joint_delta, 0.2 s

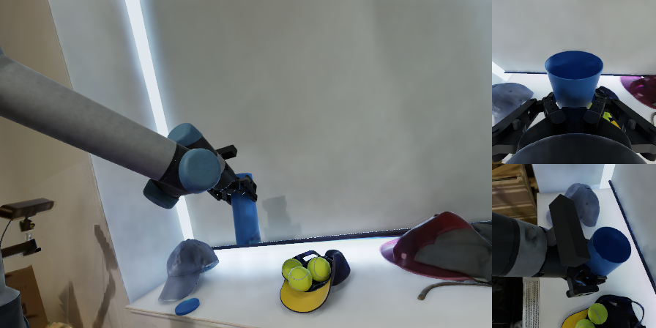R joints -198 -85 122 -169 -71 -19, 614 30 273, 70 12 -71, 16 -99 -1, 68. Camera 13 -459 364, 81 59 2, 58 -78 -26

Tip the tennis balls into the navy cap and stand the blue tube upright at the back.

R502504503487500505460
